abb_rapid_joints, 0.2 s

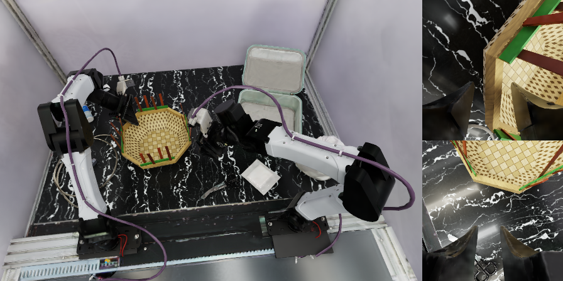R joints 45 75 53 -18 -18 -14, 225 -16 164, 30 74 -61, 93 -38 0, 30. L joints 5 134 114 -71 41 34, 426 250 73, 4 -66 -75, -48 -67 56, 50. Camera -179 -18 848, 53 -3 -85, -9 -100 -1
T_ROB_R: MoveAbsJ [44.6,75.2,53.1,-18.0,-18.1,-14.1], vmax, fine, tool0;
T_ROB_R: g_MoveTo 29.5;
T_ROB_L: MoveAbsJ [5.1,133.7,113.7,-71.4,41.4,33.8], vmax, fine, tool0;
T_ROB_L: g_MoveTo 49.6;

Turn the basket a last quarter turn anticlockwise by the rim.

T_ROB_R: g_MoveTo 30.2;
T_ROB_L: MoveAbsJ [5.0,132.0,111.6,-68.8,41.0,33.5], vmax, fine, tool0;
T_ROB_L: g_MoveTo 50.3;
